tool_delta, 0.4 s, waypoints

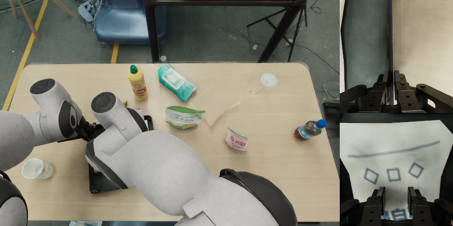R -182 850 241, 1 100 -2, 19 -2 -98, 26. L -353 850 246, 4 98 -17, -98 0 -19, 6. Camera 893, -2 93 38, 100 2 0

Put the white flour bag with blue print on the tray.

R500502506502499499530 L500500500500500500494
